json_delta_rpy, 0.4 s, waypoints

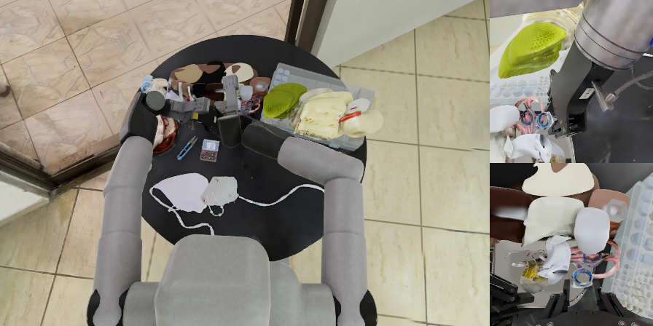R 583 -27 61, 54 -16 -83, 5 -97 22, 29. L 564 43 46, 3 -83 -56, -97 10 -21, 5. Camera 69 -21 1147, 30 -1 -95, 1 -100 1

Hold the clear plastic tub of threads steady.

{"right": {"position": {"x": -10.3, "y": -24.6, "z": 22.6}, "rotation": {"roll": -15.2, "pitch": -18.3, "yaw": 4.2}, "grip": 0.24}, "left": {"position": {"x": 0.0, "y": 0.3, "z": -0.1}, "grip": 0.00}}
